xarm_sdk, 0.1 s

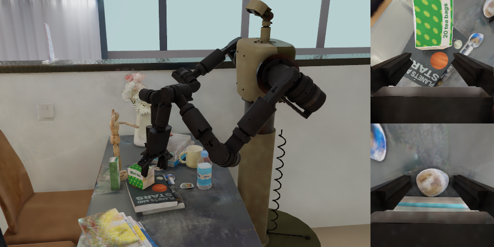R 465 -57 6, 1 4 -100, 89 -46 -1, 76. L 489 213 125, 19 -18 -97, -71 -71 0, 76. Camera 492 1494 791, -10 -93 -34, -99 10 0
right.set_servo_cartesian([465.1, -56.7, 5.8, -179.6, -2.3, 62.5])
right.set_gripper_position(830)
left.set_servo_cartesian([489.5, 212.8, 124.6, -179.7, -15.0, -45.2])
left.set_gripper_position(830)

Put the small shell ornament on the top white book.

right.set_servo_cartesian([465.3, -56.8, 4.1, -179.7, -2.4, 62.4])
right.set_gripper_position(846)
left.set_servo_cartesian([487.7, 214.7, 121.0, -179.8, -14.7, -45.0])
left.set_gripper_position(845)
